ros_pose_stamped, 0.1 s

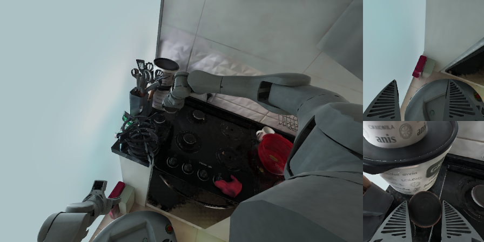R 665 -325 85, 51 -20 -84, -36 -93 0, 80. L 349 80 -183, 40 -14 -90, -34 -94 0, 119. Base. Head -26 48. Camera 59 -1 662, 59 -42 -69, -38 -90 22
right_pose: {position: {x: 0.6646, y: -0.3252, z: 0.0852}, orientation: {x: 0.942, y: -0.177, z: 0.280, w: 0.051}}
right_gripper: {position: 0.0802}
left_pose: {position: {x: 0.3491, y: 0.0796, z: -0.1826}, orientation: {x: 0.961, y: -0.168, z: 0.215, w: 0.038}}
left_gripper: {position: 0.1189}
base: {forward: 0.0000, left: 0.0000, turn_left: 0.000}
head: {pan: -0.450, tilt: 0.838}

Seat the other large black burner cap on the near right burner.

right_pose: {position: {x: 0.6648, y: -0.3230, z: 0.0857}, orientation: {x: 0.943, y: -0.176, z: 0.280, w: 0.049}}
right_gripper: {position: 0.0575}
base: {forward: -0.0001, left: 0.0000, turn_left: 0.000}
head: {pan: -0.450, tilt: 0.836}
